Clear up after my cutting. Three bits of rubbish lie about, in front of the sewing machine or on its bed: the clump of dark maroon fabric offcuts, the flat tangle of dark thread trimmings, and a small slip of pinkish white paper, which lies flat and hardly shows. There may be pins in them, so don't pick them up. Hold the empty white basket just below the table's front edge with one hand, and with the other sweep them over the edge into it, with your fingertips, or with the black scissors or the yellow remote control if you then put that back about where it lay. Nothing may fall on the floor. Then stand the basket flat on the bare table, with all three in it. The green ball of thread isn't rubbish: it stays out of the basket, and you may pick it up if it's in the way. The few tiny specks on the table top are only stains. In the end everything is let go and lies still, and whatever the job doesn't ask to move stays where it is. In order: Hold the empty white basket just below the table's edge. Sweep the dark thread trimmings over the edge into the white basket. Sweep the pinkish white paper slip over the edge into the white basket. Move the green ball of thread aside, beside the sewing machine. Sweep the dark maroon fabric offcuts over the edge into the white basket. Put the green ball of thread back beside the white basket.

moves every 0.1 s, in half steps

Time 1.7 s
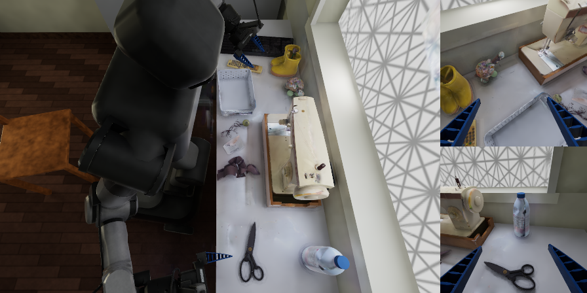C566 R509686228594527519519502402101e420671276 L542690432569559458451496413101e439662432

L495512507499496504500e496496501
L483542527498484518500e486486504
L463582552499470535500e473472508
L439610569502460542500e463462509
L414622578505454548500e457454508
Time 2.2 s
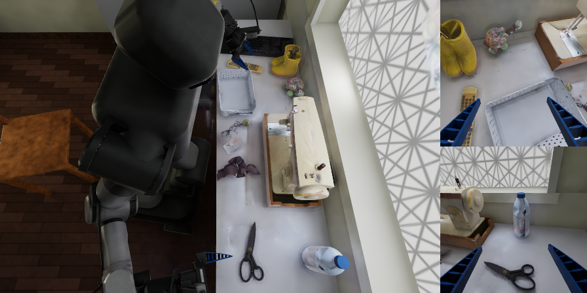C566 R509686228594527519519502402101e420671276 L534707444561575474475487404101e435657433

L396618577507454548500e459450510
L393600571510460541500e465452509
L403578556508470531500e473460506
L436546533505482520500e482474502
L469520512501492510500e494490501
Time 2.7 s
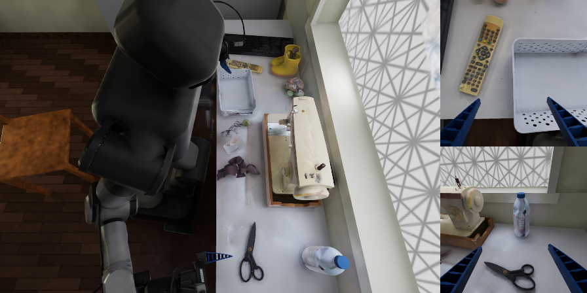C566 R509686228594527519519502402101e420671276 L513727458543590493506490401101e428648435

L494504503
hold
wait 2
L512532500e514516502
L540588495e545548504
L550600485e553556503
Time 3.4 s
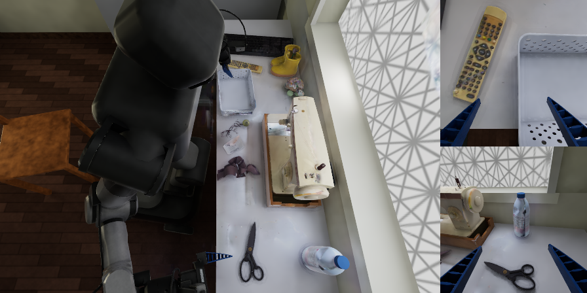C566 R509686228594527519519502402101e420671276 L517738458542591494507490401101e432652435

L532554483e530530500
L511512494
hold
hold
hold
R500500500500500500460 L502500502502500498460
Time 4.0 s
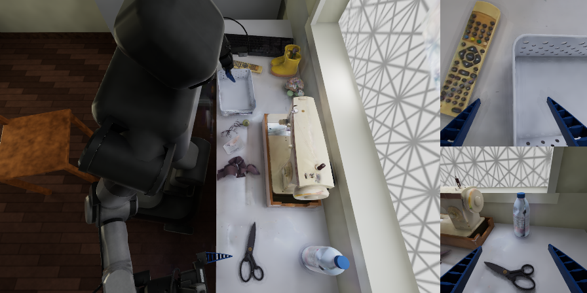C566 R509686228594527519519502402095e420671276 L520742457542590494507490401095e435655435

R500500500500500500460 L502500502502500498460
R500500500500500500460 L500500498500500500460
R500500500500500500462 L500500498500500500460
R500500500500500500474 L500500500500500500460
R500500500500500500489 L500500500500500500460
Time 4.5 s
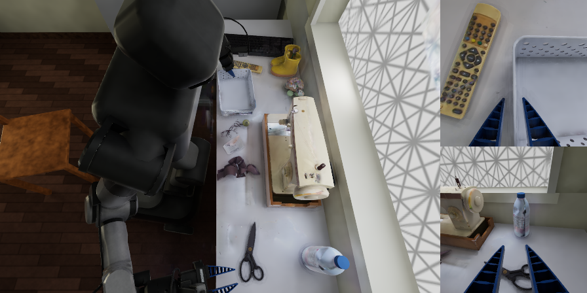C566 R509686228594527519519502402032e420671276 L520742457543590494506490401026e435655435

L500500500500500500474
L500500500500500500490
hold
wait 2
L500498500
L500494500
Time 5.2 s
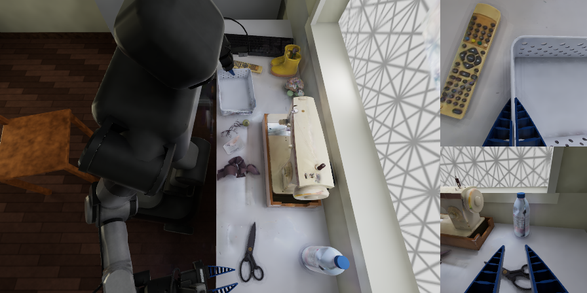C566 R509686228594527519519502402031e419671276 L520742457543590494506490401003e435655435

Re475482491 L500492500
Re466476489 L500490502
R496506503 L500490502
L500490502
Re470476488 L500490502
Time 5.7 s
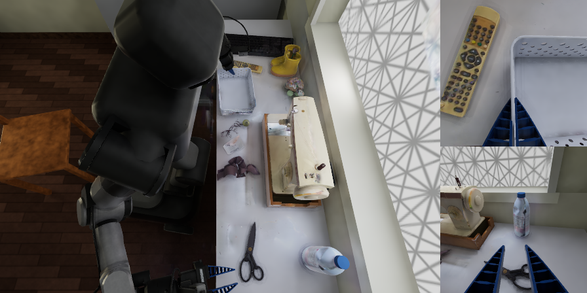C566 R509686228594527519520502402031e417669275 L520740457542590494506490401003e435655435

Re463468483 L500490502
R496506503 L500492502
L500496502
hold
hold
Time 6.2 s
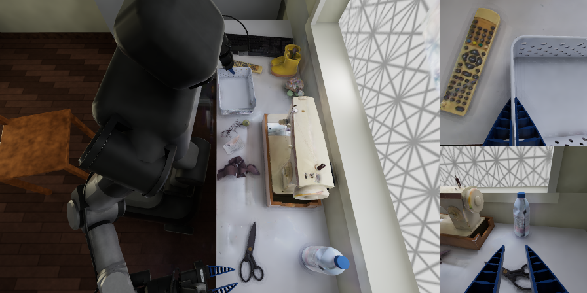C566 R509686228594527519519502402031e413666273 L520739457542590494506490401003e434654436

hold
hold
hold
hold
hold
L494500499e496496501
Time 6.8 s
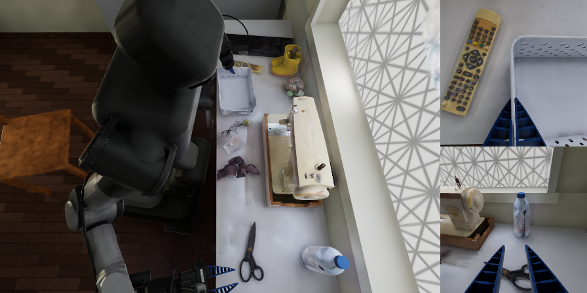C566 R509686228594527519519502402031e412665273 L520739457543590494506490401003e434654436

L481500491498506500497e486486500
L461502481496510499497e474472500
L442502474494514499497e462456499
L421500470494514499497e453442496
L411496470494512499497e449430495
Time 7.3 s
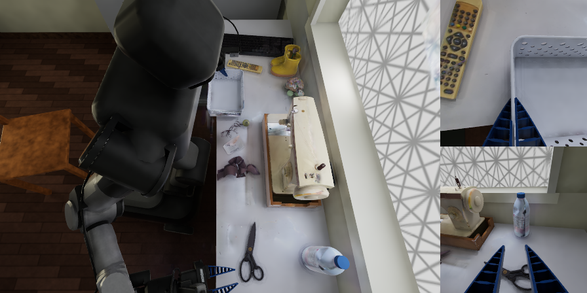C566 R509686228594527519519502402031e412665273 L510738452544589487497487401003e427646436

L399492473494508499497e450422491
L397486482e454416488
L394482490e460410485
L395480496502496502497e466410485
L398480504505492503497e473414483
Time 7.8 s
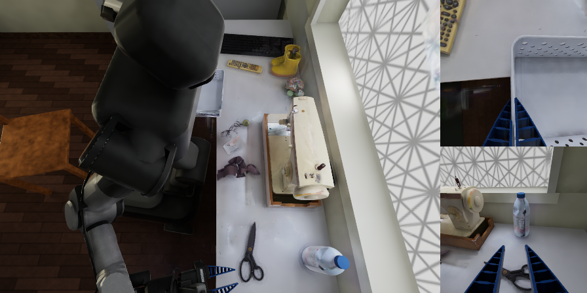C566 R509686228594527519519502402031e412665273 L484733448545588484494485401003e416624433

L402480507507492507497e481424482
L418482509507492507497e488436486
L437486509507492507497e492452489
L458492506505496505497e497470492
L482498500e500488498
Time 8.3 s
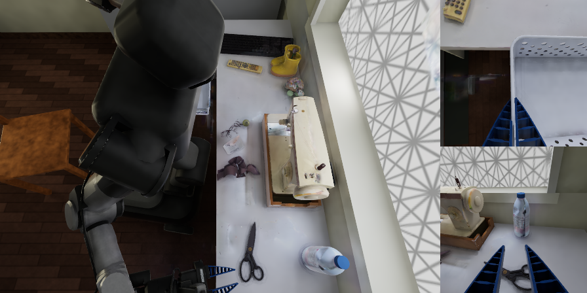C566 R509686228595527519519502402031e412665273 L469729451542590491500490400003e414611430

L494500499
hold
hold
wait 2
L501518496500498498497e500516502
L506562487497494494497e505552507
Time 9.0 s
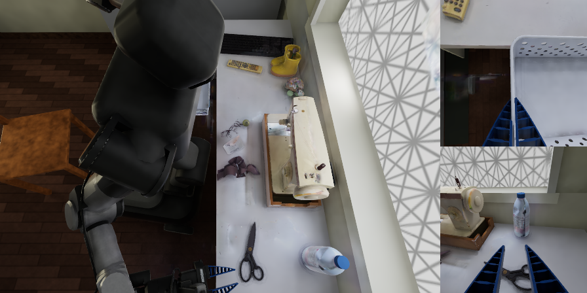C566 R509686228595527519519502402031e412665273 L468732450543590492501491400003e414613430

L514616470497492494497e514596514
L515652445497494496497e526622515
L514658425498502500497e538626511
L507638422497506506497e541608506
L508590444499508504497e533570504
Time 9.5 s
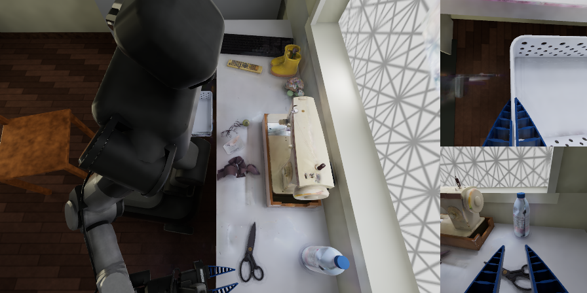C566 R509686228595527519519502402031e412665273 L470765437543590492501490400003e420637433

L507538475e516530502
L503508494
L502502500
L502500500
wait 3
R503502504e502502500
R512512513504498501500e506504499
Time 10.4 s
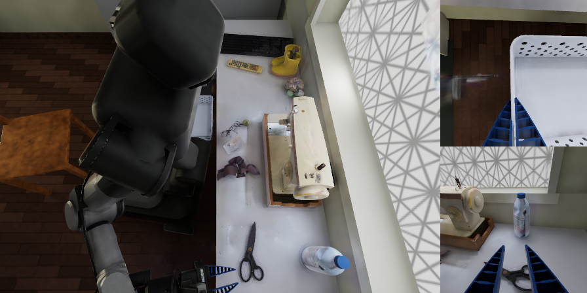C566 R509687229594527520520502402031e413665273 L470768435542590491500490400003e422641433

R526526529508494503500e514510498
R543538547515490504500e524518497
R557548565517486506500e532522496
R568554585519482507500e538526497
R575556605521478507500e544528498
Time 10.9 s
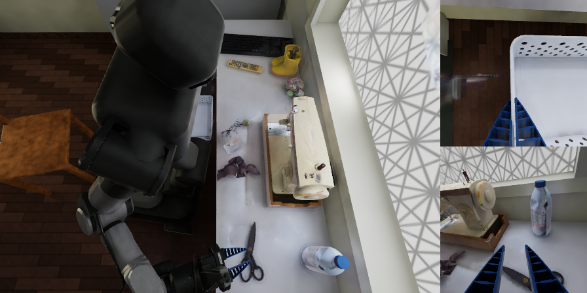C566 R522698244590529534530516406031e419670272 L470768435542590491500490400003e422641433

R580556624521476509500e550530499
R582554644522472511500e557530500
R581550664518466512500e563530499
R573544680514462512500e567528501
R561536694512460513500e569526505
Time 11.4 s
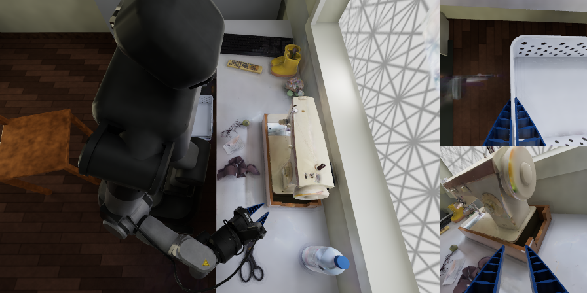C566 R540712283573532561551534421031e433676272 L470768435542590491500490400003e422641433

R548532701508458513500e574524506
R533528707502454512500e576520508
R514522706495452509500e576516508
R495518699491452505500e574512510
R475520687486454504500e572508512
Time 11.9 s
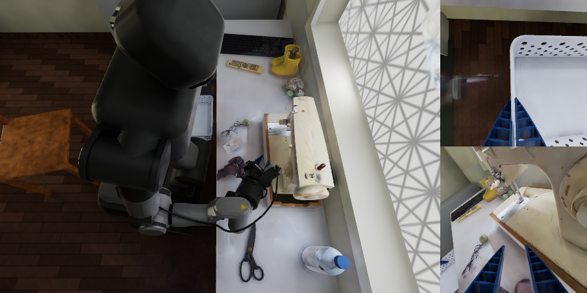C566 R544720333541540582574538445031e451680274 L470768435542590491500490400003e422641433

R461522673482454502500e570504513
R449526656478454499500e571500515
R444528635473456494500e569498515
R439532613472458490500e562494514
R436536592472460488500e558492512
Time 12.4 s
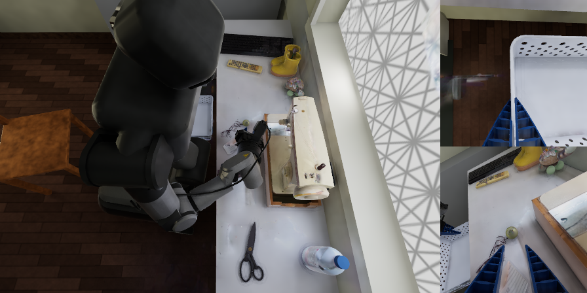C566 R532726365513556582590528466031e466680276 L470768435542590491500490400003e422641433

R437540571472464486500e554490513
R445540554473468483500e550490511
R451540539475470483500e546488512
R457540526477474483500e540488511
R466536517480478485500e534490511
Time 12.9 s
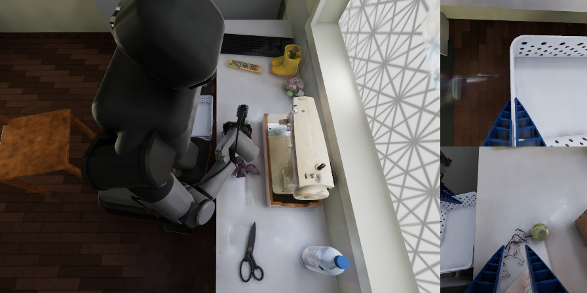C566 R518738377501574567599508489031e478678279 L470768435542590491500490400003e422641433

R473532510482480486500e530490510
R482524504486484488500e525492509
R488518502491488491500e517494506
R494510501493494495500e510496503
R500504502e506498503
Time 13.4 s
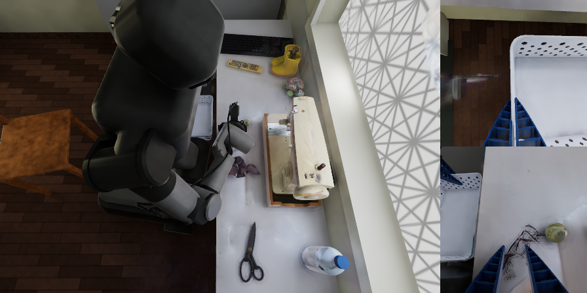C566 R514742378500580560600501499031e482676280 L470768435542590491500490400003e422641433

hold
hold
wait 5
R500512498 L504500499
R499524496 L508500499
R499530496 L512502498
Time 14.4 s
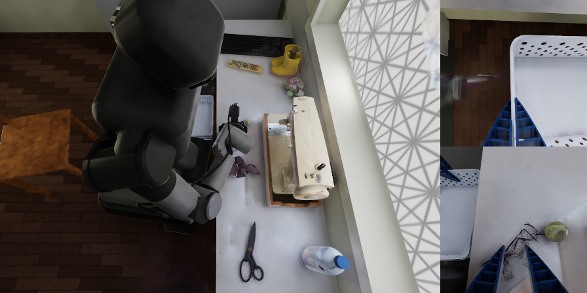C566 R515745378501580560600500499031e483676281 L471768436542590492500491400003e423641434

R498528498 L510502497
R498524498e512494496 L510500497
R495516497e515492494 L506500497
R497512490 L510500497
R499510490 L514500496
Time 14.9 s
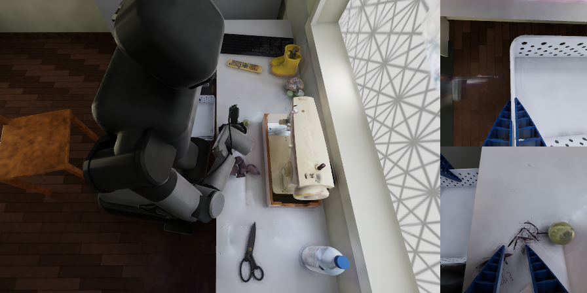C566 R514748379501579561600500499031e484676281 L473768436542590492500491400003e424641435

R499510490 L516500498
R499510490 L516500496
R499510490 L514500496
R499510490e513492492 L514500496
R499510490e517492492 L510500499
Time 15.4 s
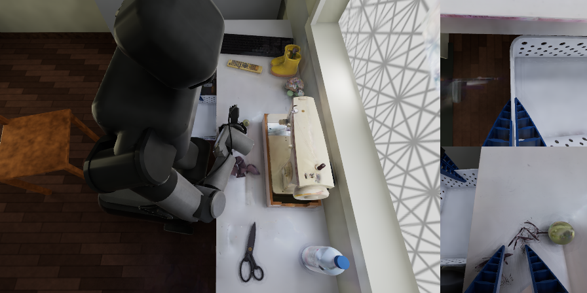C566 R514748379501579561600500499031e485675280 L477768435542590491500491400003e427641439

R498510488 L510500497
R498510488 L510500497
R499510490 L508500497
R499508490 L508500497
R499508490 L508502497
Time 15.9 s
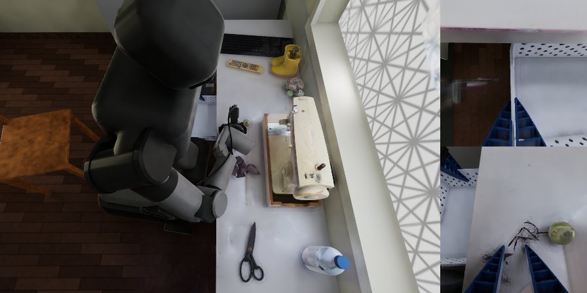C566 R514748379501579561600500499031e486675280 L479768435542590491500491400003e429641440

R499510490 L508500497
R499510490e513492492
R499510490e515492492 L504500497
R498508488 L506502497
R498508488 L508500497
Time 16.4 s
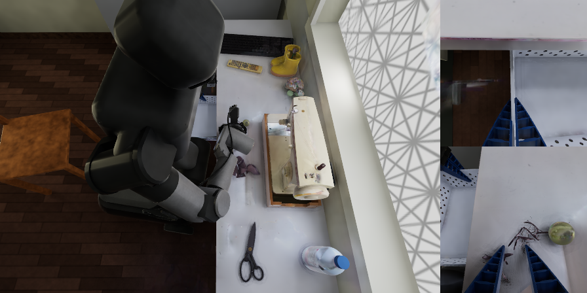C566 R514748379501579561600500499031e488673280 L481769435542590491500490400003e430641441

R499508490 L506500497
R499510490 L506500499
R499510490 L508500499
R499510490 L506500497
R499508490e509494495 L503500495
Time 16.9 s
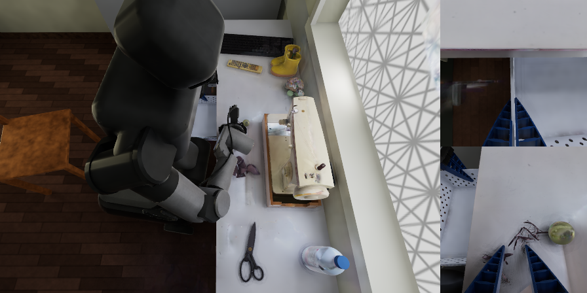C566 R514748379501579561600500499031e489673279 L483769435542590491500491400003e432642443

R499508490e509494495
R499510490
R499508490
R499508490
R499508490
R499508490
R499508490
R499508490
R499508490
R499508490
R499508490
R499508490
R490508499498498500500
R483506508500498500500
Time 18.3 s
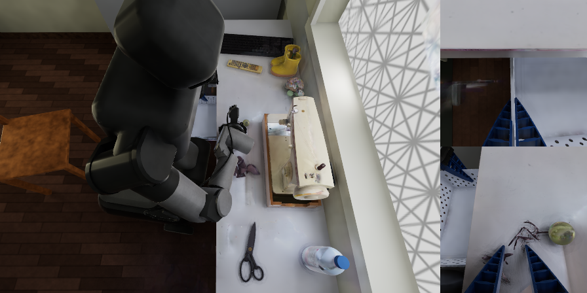C566 R514748380501579561600499499031e490673280 L483769435542590491500490400003e432641443

R476504515502496500500
R476504515
R478504517502498502500
R478506519504498501500
R479506521504496501500
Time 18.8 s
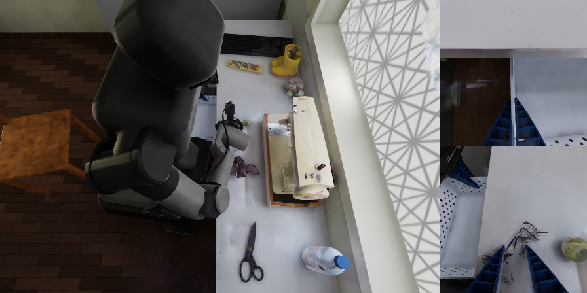C566 R510748385500577564600499502031e488674282 L483769435542590491500490400003e432641443

R480506517e508496511
R478506517502498502500e507496509
R478506515502496500500
R476506517502496502500
R478506515502496502500
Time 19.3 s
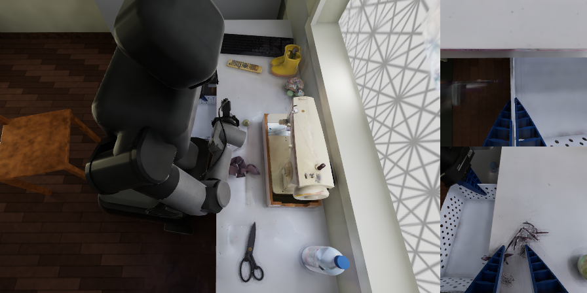C566 R506748391498575566600499504031e489674285 L483769435542590491500490400003e432641443

R475506511504496501500
R471506510506498501500
R469506510506498501500
R471506510506498501500
R471506508505498503500
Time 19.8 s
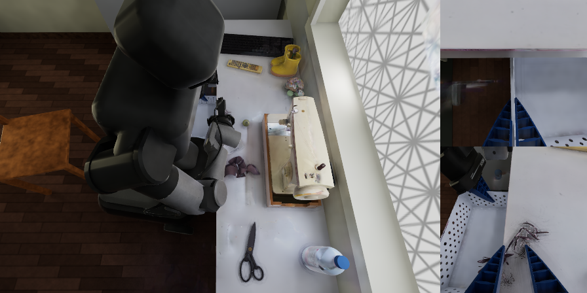C566 R500747394496570571600499506031e486675286 L483769435542590491500490400003e432641443

R469506506505498503500e494502499
R467506507506498501500
R472506504
R475504506504500501500
R475500508
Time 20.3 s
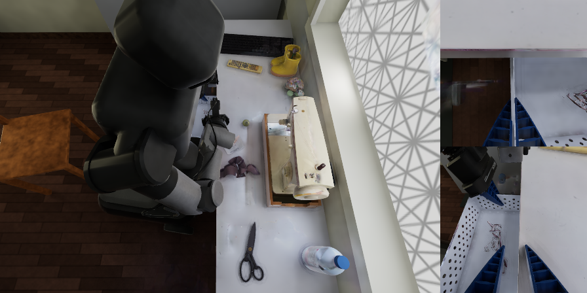C566 R494748396495568573600499507031e484676285 L483769435542590491500490400003e432641443

R475500506504500501500
R475500506
R476500505504498501500
R482500502
R492488497
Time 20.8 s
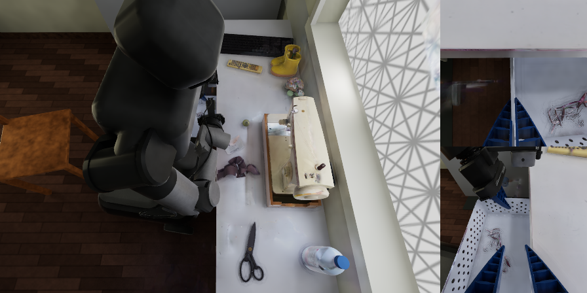C566 R489748397494566575600500508031e481677285 L483769435542590491500490400003e432641443

R497478492
R497470492
R497470492
R497472492
R499482496
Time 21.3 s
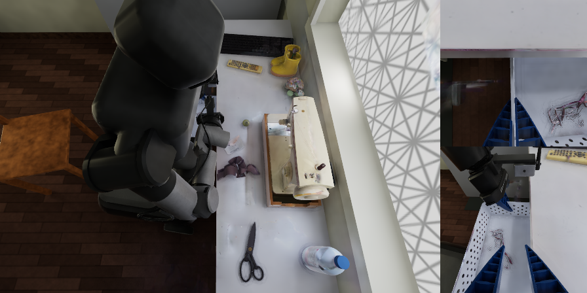C566 R488742396494566575600500508031e481677281 L483769435542590491500490400003e432641443

R500494498
hold
hold
R536516451488504500500e517490477
R616538347462510499500e565458430
R688528268443514496500e601422399
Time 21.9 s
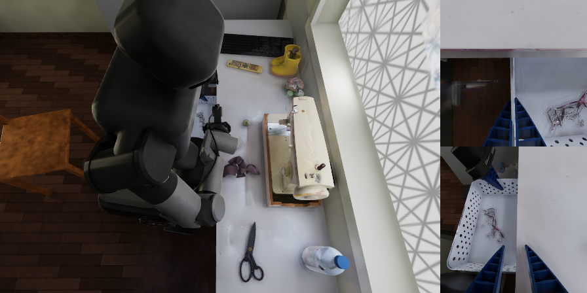C566 R501747375495578562600503504031e486674274 L483769435542590491500490400003e432641443

R639504348463510493500e570442436
R593480413479508493500e543456462
R535488459490502499500e520478483
R527494478
hold
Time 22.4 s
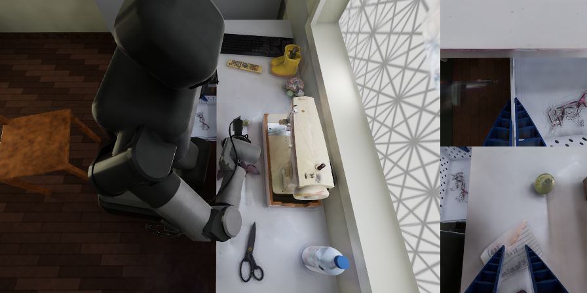C566 R517745357500587550600500499031e496665264 L483769435542590491500490400003e432641443

hold
hold
R500504500
R500506500
R498508500
R498508502
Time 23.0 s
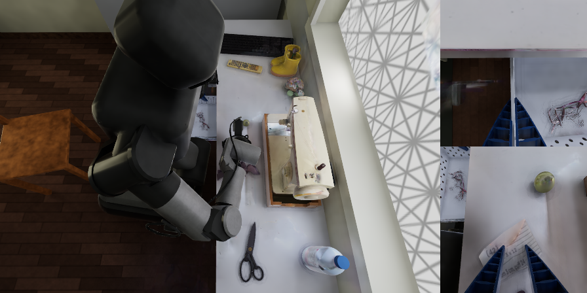C566 R518746357501587550600500499031e496665265 L483769435542590491500490400003e432641443

R498510502
R498510502
R496510501
R496508501
R498508500
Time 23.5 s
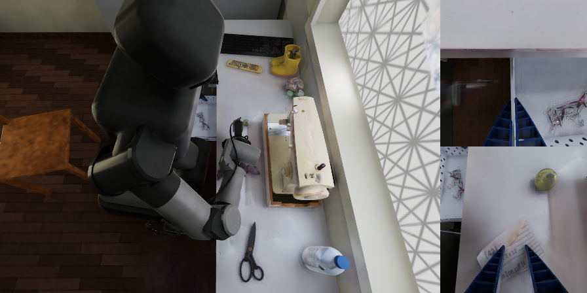C566 R518748357501587550600500499031e495665265 L483769435542590491500490400003e432641443

R498510500
R498508498
R495508495
R495508495
R495508495
R495508495
R495508495
R495508495
R495508495
R495508495
R495508495
R495508495
R495508495
R495508495
R495506507500500500500
R493506519502498500500
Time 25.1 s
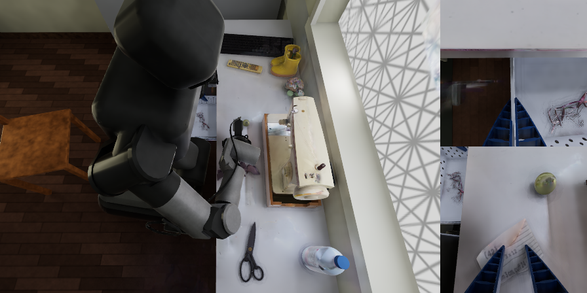C566 R518748359501586551600499499031e495666266 L483769435542590491500490400003e432641443

R491504525504498501500
R493504521
R491504521502498502500
R489504526504498499500
R490504528504498499500
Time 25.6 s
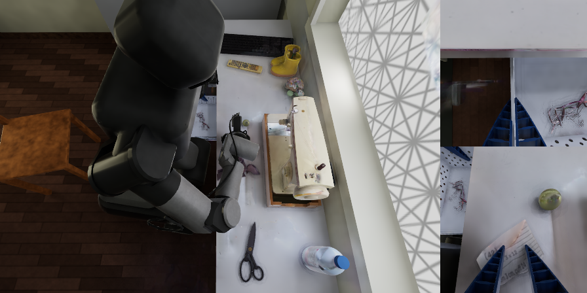C566 R517748365500584554600499501031e495667270 L483769435542590491500490400003e432641443

R489504524504498501500
R489504524
R487506524504498501500
R485504526
R487504522504498501500
